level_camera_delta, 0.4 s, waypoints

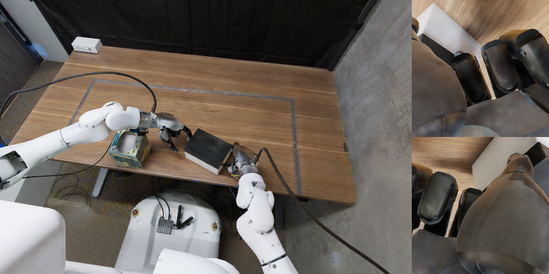R 89 804 366, -35 91 21, -52 0 -86, 58, tips -26 -134 242, -25 -204 243, -3 -143 149, 20 -139 146, 38 -146 136. L -100 801 429, 28 89 -35, 58 13 80, 58, tips -26 129 243, -26 197 243, -4 148 150, 15 150 144, 34 154 132. Camera 876, 0 87 50, 100 0 0

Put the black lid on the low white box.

R506494492501498501502t500500500 L490494500498502499503t500501500i500499500
